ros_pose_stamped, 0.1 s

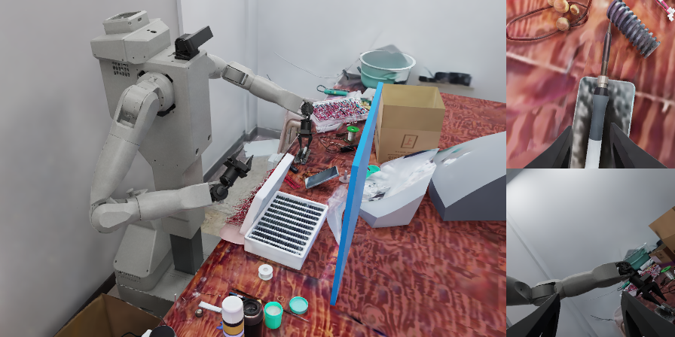R 327 9 322, 26 86 44, 79 8 -61, 51. L 461 520 70, 10 -48 -87, -98 -18 -2, 31. Camera 882 -1456 1317, -28 78 -56, 94 34 0
right_pose: {position: {x: 0.3270, y: 0.0088, z: 0.3221}, orientation: {x: -0.511, y: -0.140, z: -0.447, w: 0.721}}
right_gripper: {position: 0.0506}
left_pose: {position: {x: 0.4612, y: 0.5205, z: 0.0699}, orientation: {x: 0.743, y: -0.619, z: 0.201, w: 0.157}}
left_gripper: {position: 0.0305}

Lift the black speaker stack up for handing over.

right_pose: {position: {x: 0.3265, y: 0.0086, z: 0.3193}, orientation: {x: -0.512, y: -0.138, z: -0.447, w: 0.721}}
right_gripper: {position: 0.0518}
left_pose: {position: {x: 0.4485, y: 0.5157, z: 0.0726}, orientation: {x: 0.767, y: -0.590, z: 0.199, w: 0.153}}
left_gripper: {position: 0.0322}
